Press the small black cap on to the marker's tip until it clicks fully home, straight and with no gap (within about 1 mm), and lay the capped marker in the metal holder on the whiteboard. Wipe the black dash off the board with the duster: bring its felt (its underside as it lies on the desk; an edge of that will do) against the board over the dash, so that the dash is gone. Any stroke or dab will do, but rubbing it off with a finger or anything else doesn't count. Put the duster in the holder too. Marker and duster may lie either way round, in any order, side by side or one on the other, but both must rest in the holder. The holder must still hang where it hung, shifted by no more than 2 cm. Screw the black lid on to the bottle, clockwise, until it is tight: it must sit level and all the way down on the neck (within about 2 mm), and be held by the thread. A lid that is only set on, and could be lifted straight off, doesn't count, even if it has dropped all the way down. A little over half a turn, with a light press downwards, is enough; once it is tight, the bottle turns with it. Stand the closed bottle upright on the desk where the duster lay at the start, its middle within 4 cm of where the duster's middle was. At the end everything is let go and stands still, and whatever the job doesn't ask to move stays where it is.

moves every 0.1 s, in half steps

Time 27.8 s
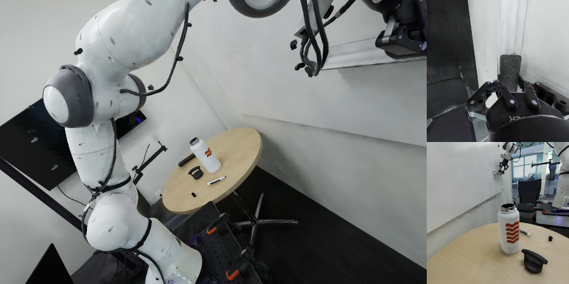C522 R573547340544587523580450533048e431491365

hold
R499500501500500500514
R499500501500500500513
R499500501500500500513
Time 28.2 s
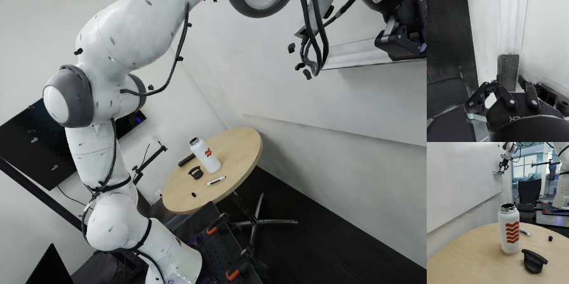C522 R573547340545587523580450533058e431491365

R497500500500500500506
hold
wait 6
R485480498497498500500
R472458496
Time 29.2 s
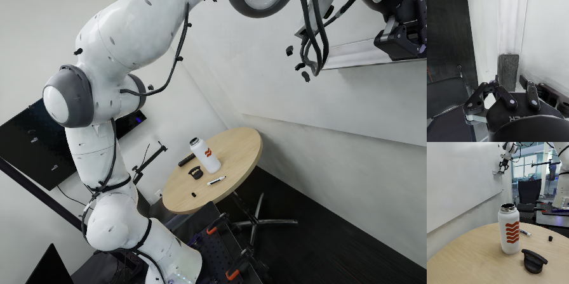C522 R573546339545587522580450534061e430490365

R449454512493490498486
R427454530489482497486
R410470550486474497489
R404486561485470495500
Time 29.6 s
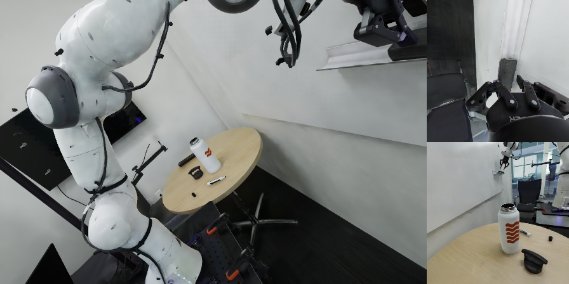C522 R567540343545587520575451544046e422485365

R401500567485466495500
R400508565485466495500
R401512564485466495500
R403512566486466494500
